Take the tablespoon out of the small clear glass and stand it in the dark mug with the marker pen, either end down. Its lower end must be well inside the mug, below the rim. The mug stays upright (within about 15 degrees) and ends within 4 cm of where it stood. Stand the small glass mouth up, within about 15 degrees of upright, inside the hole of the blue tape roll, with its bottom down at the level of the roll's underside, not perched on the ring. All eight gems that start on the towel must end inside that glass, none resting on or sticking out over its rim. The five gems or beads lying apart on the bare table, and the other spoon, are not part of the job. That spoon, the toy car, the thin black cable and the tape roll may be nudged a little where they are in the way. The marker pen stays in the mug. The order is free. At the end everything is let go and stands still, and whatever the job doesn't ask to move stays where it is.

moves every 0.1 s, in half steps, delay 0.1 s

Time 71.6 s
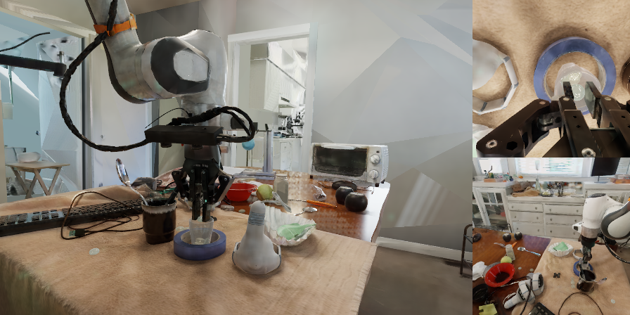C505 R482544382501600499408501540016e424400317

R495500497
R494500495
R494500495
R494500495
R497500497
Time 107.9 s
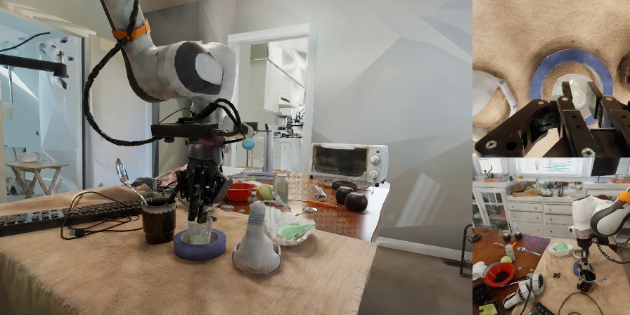C505 R480545381491598484417501556018e428403321

R507484496
R507484496
R505484496
R503486497
R499490498
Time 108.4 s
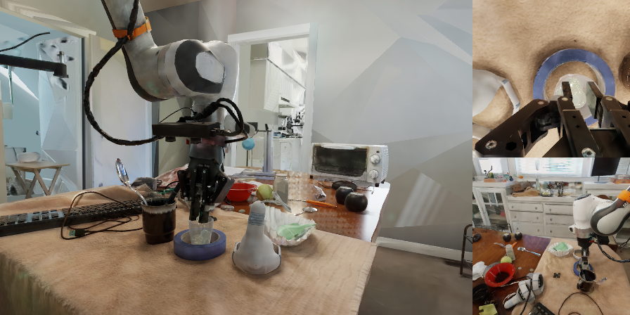C505 R481544381491599485417501556018e428403320

R496494499
R493498498
R493500498
R496500499
hold
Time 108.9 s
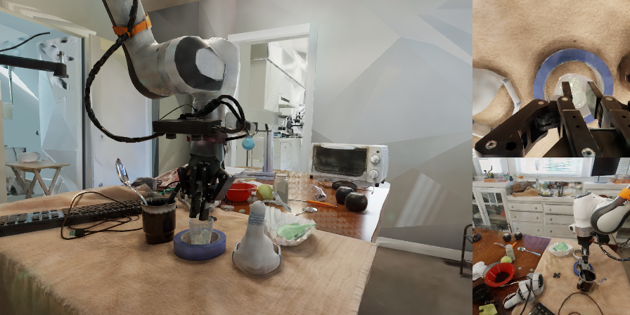C505 R481543381491599486417500556018e428402320

hold
hold
hold
R500500500500500500514
R501500502500500500512
R501500502500500500512
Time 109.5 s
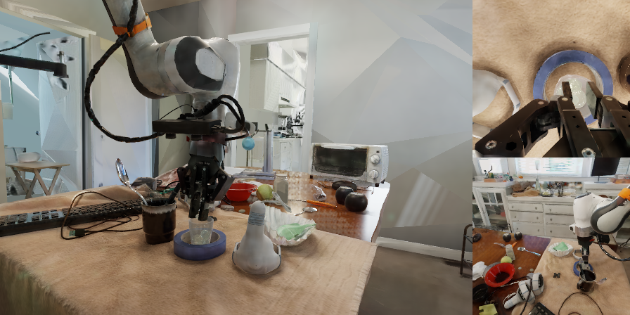C505 R481543380490598485417500556022e428402320

R501500502500500500505
R501486502
R501472502
R507436510
R514404519
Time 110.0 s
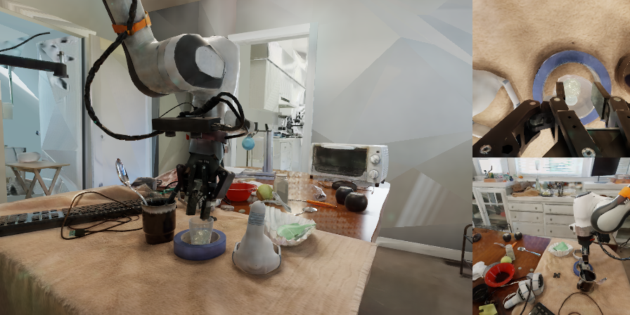C505 R481541381490598485417500556030e427402319

R524394530500498500529
R528396537500498500529
R525426534500498500528
R519454528500500500519
R514482517501500502510
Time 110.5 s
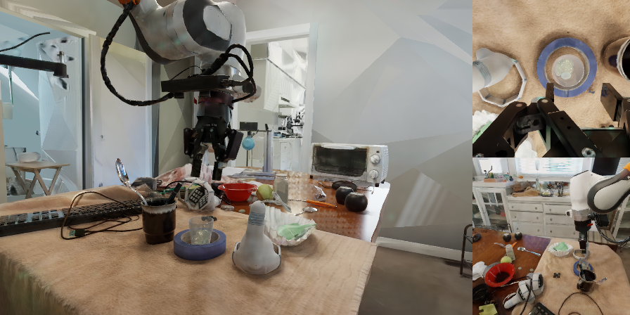C505 R484523385491598485417501556054e422399316

R507498510
R506506506
R506508506
R506508506
R506508506
R506508506
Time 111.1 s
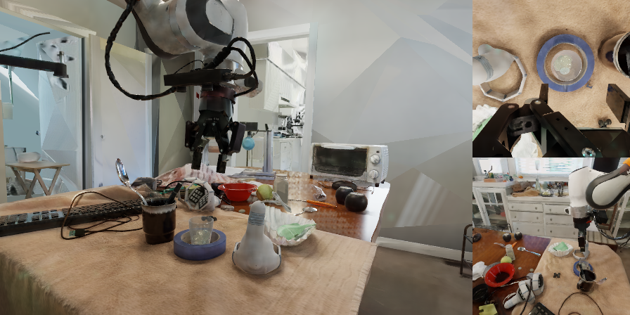C505 R485521386490598485417500556060e422399316

R506506505
R505504503
hold
hold
hold
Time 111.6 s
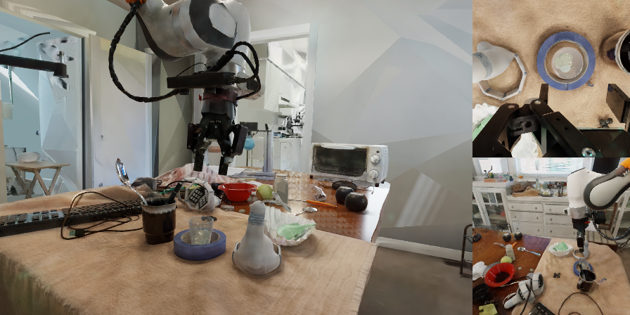C505 R486522387490598485417500556060e423400317

hold
hold
hold
hold
hold
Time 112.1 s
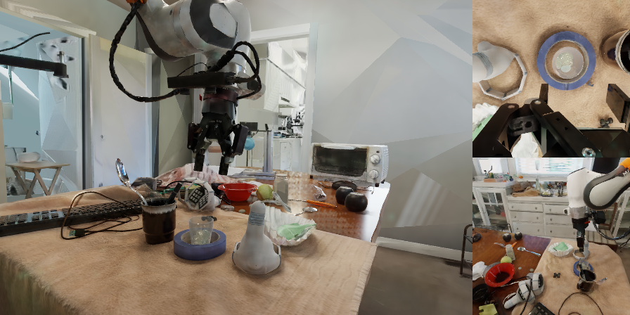C505 R486522387490598485417500556060e423400317

hold
hold
hold
hold
hold
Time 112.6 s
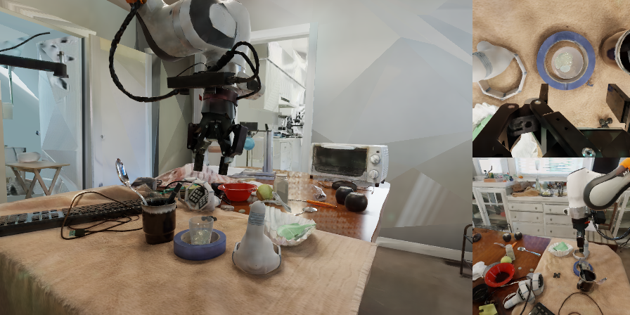C505 R486522387490598485417500556060e423400317

hold
hold
hold
hold
hold
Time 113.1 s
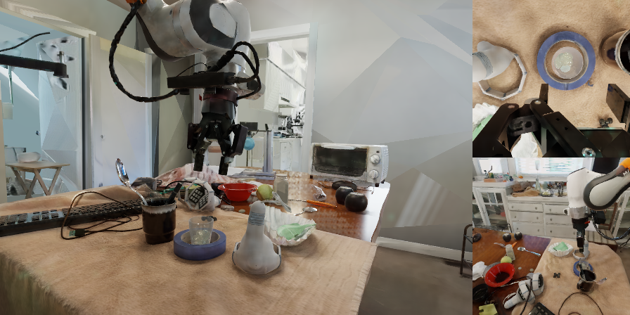C505 R486522387490598485417500556060e423400317

done
